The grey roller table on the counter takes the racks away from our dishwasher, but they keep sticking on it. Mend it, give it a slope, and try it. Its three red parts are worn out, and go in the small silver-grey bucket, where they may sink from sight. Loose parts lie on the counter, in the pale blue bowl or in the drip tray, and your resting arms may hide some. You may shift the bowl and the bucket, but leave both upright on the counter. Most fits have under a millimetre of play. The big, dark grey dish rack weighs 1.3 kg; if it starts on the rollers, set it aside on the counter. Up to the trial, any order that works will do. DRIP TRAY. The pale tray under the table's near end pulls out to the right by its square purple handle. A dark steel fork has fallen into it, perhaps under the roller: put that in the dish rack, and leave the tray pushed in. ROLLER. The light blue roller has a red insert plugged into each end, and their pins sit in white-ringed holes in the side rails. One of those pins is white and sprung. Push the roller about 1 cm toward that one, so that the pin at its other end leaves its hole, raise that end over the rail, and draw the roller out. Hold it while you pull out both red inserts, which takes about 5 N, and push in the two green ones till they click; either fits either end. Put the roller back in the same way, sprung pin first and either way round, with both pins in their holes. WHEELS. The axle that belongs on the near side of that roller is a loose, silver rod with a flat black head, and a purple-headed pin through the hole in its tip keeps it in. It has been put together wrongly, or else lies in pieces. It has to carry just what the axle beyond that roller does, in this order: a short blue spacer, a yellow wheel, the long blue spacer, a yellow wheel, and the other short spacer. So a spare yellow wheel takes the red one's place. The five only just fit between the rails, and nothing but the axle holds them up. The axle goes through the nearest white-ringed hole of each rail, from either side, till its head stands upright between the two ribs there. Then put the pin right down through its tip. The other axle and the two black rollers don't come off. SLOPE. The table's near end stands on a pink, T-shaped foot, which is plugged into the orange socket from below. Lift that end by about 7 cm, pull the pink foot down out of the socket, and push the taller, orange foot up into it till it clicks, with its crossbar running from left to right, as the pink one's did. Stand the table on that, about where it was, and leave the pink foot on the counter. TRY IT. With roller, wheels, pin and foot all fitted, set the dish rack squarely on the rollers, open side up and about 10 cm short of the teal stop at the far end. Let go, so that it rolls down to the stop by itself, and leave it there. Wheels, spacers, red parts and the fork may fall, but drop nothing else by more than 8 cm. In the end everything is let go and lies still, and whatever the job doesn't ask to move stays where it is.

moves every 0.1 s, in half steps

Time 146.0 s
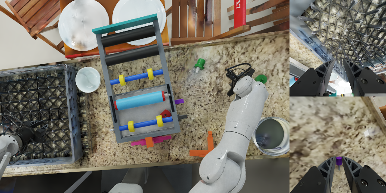C583 R579774271508596525563476574016e540678191 L358736220513595528409500542034e344636131

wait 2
R500480498
R500460494
R500416494498482500490
R501388492496464498490
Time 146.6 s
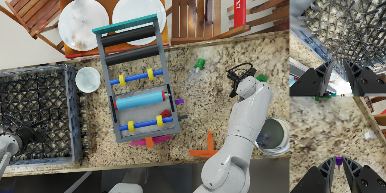C583 R578763270505597524555477580016e541671189 L358736220513595528409500542034e344636131

R500368500498448496490
R496370498496438496490
R464386493498438496490
R429402489498442496490
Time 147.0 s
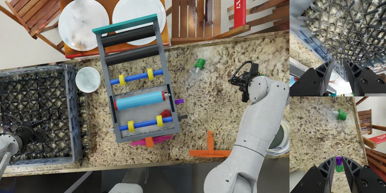C583 R573739268497597523515478596016e540658184 L358736220513595528409500542034e344636131

R391440478496452498490
R377470475498464498490
R368492468496470500490
R368496468496474498490
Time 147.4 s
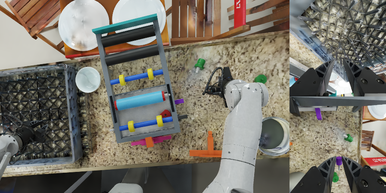C583 R551733264492598520492479597016e536644179 L358736220513595528409500542034e344636131

R368498470498474498490e449448484
R368498470498472498490
R372500469496472498490
R370500471496474498490
